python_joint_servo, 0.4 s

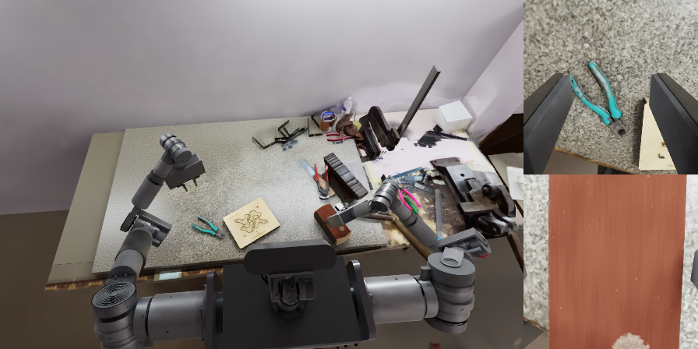R joints 138 -49 -127 -113 65 97 27, 380 -274 89, 25 29 -93, 42 -89 -16, 80. L joints -138 -80 129 -97 -43 125 -79, 522 322 210, 0 -1 -100, 46 -89 1, 37. Camera -95 45 1246, 53 -2 -85, -7 -100 -2
right.servo_j([2.402, -0.860, -2.222, -1.967, 1.142, 1.699, 0.473])
right.gripper.move(0.080)
left.servo_j([-2.406, -1.398, 2.246, -1.700, -0.753, 2.186, -1.377])
left.gripper.move(0.037)

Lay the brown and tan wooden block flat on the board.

right.servo_j([2.389, -0.871, -2.237, -1.969, 1.116, 1.688, 0.482])
left.gripper.move(0.035)
